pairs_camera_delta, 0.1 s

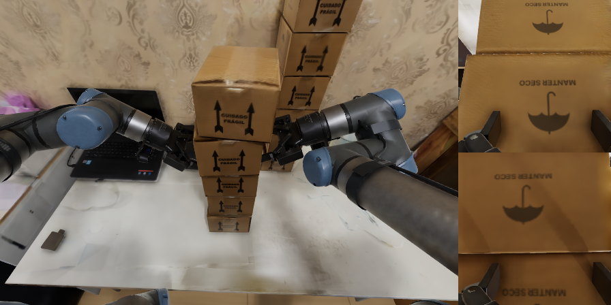R 75 -16 534, -90 29 32, -1 72 -69, 88. L -76 10 590, 82 41 40, 2 -72 69, 87. Camera 745, 0 -69 -72

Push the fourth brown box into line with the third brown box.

R: position x=-16 y=-4 z=+3 rotation rx=+0.1 ry=+0.0 rz=-0.1 | L: position x=+0 y=+0 z=+0 rotation rx=+0.0 ry=+0.0 rz=-0.1 grip=-1
